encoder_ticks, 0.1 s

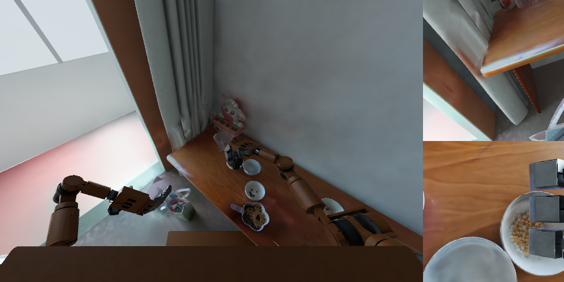R joints 130 -83 -108 -41 87 35 -67, 579 -144 132, -56 3 -83, -81 22 55, 52, tips -134 -49 134, -150 -108 130, -129 -137 125, -106 -164 119. L joints -84 -76 -118 91 -59 -114 2, 447 395 112, 91 31 -26, 32 -95 -1, 121, tips -131 38 143, -217 178 106, -192 209 105, -162 233 93. Torso joints 556. Base. Camera 89 1 880, 68 0 -73, 0 -100 0
3523,1107,820,1576,3034,2442,1290,52,-134,-49,134,-150,-108,130,-129,-137,125,-106,-164,119,1089,1188,705,3079,1375,756,2073,121,-131,38,143,-217,178,106,-192,209,105,-162,233,93,556,0,0,2048

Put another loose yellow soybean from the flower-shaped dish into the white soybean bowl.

3539,1097,824,1610,3048,2436,1270,51,-134,-48,135,-150,-108,130,-129,-137,125,-105,-163,118,1089,1188,705,3079,1375,756,2073,121,-131,38,143,-216,177,107,-191,208,105,-162,233,93,556,0,0,2048
